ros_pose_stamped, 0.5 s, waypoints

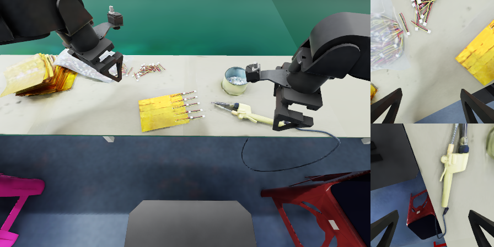R 443 -193 106, 0 0 -100, 96 -28 0, 99. L 562 239 113, 10 -7 -99, -57 -82 0, 82. Base. Camera 217 26 426, 50 0 -86, 1 -100 0
right_pose: {position: {x: 0.4433, y: -0.1928, z: 0.1063}, orientation: {x: -0.799, y: -0.602, z: -0.002, w: 0.001}}
right_gripper: {position: 0.0992}
left_pose: {position: {x: 0.5615, y: 0.2389, z: 0.1131}, orientation: {x: 0.952, y: -0.300, z: 0.061, w: 0.019}}
left_gripper: {position: 0.0816}
base: {forward: 0.0000, left: 0.0000, turn_left: 0.000}

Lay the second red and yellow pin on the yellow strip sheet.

right_pose: {position: {x: 0.4434, y: -0.1928, z: 0.1062}, orientation: {x: -0.799, y: -0.602, z: -0.002, w: 0.000}}
right_gripper: {position: 0.0998}
left_pose: {position: {x: 0.5867, y: 0.2262, z: 0.0841}, orientation: {x: 0.994, y: -0.104, z: 0.041, w: 0.010}}
left_gripper: {position: 0.0569}
